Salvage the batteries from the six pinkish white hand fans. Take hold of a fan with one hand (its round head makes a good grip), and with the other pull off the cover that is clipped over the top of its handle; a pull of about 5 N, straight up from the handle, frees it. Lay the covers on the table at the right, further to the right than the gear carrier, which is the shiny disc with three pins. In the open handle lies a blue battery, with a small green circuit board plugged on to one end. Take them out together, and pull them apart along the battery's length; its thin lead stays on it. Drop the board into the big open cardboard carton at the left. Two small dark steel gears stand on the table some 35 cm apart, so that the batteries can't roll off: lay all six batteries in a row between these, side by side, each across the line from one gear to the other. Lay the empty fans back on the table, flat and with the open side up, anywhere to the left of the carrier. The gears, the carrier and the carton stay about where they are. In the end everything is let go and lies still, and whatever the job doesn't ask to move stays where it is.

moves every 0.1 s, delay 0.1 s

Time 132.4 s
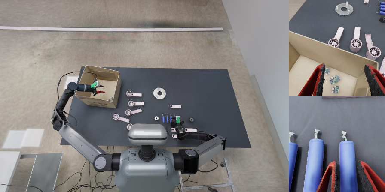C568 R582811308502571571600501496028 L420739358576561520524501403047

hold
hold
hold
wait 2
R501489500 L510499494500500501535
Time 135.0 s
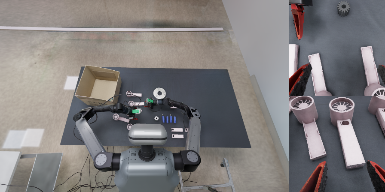C568 R503799347417556502503501600050 L490778314557582500499500400081

R471498510500491501500
R485499505501495500500
R493498503
hold
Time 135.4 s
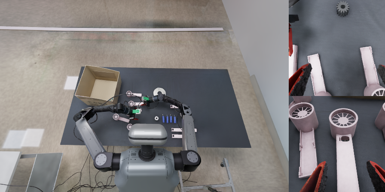C568 R496799349417556496496501600050 L491778313557582500499500400081

hold
R501500502
R501500501
hold
R496507501500499500500
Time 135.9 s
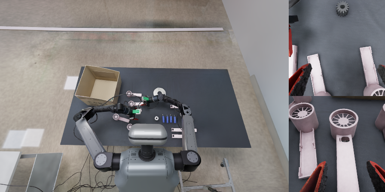C568 R495798349417556496496501600050 L491778313557582500499500400081

R492516502
R489524499499499500500
R487529494
R490526494
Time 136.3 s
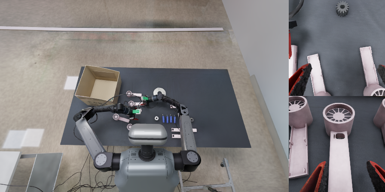C568 R494804352417556496495498600050 L491778313557582500499500400081

R493520495
R496510496
R497504497
R498502497499499501460
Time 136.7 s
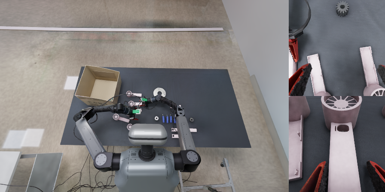C568 R492810351417556496494499600050 L491778313557582500499500400081

R498502498499499501460
R498502498500500500465
R499502498500500500469
R500502498500500500469
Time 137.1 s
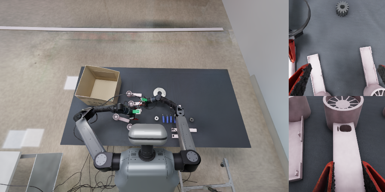C568 R492810351417556495494499600032 L491778313557582500499500400081

R501502499499500500469
R501502499
R500502499
hold
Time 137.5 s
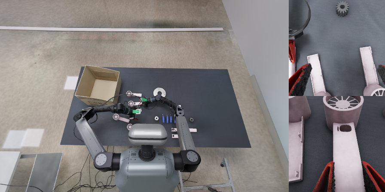C568 R492810351417555495494500600032 L491778313557582500499500400081

hold
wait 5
R503493499
R506485499
R512469500
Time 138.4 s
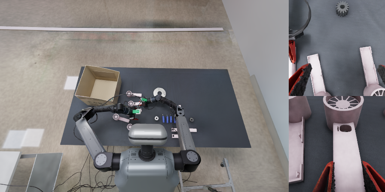C568 R492810348417556493493501600032 L491778313557582500499500400081

R517455504
R526450495503502501490
R533454483504504501490
R538473465503503501490
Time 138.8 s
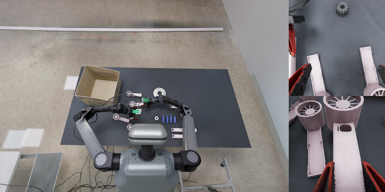C568 R499796342417556494495502600032 L491778313557582500499500400081

R538488457502503500490
R534494455501504500490
R531496454501503501490
R526494462
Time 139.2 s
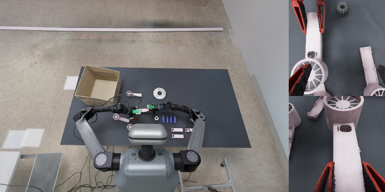C568 R509795325417556498499501600032 L491778313557582500499500400081

R523493470501503501490
R516493479501503501490
R512493483
R506493493
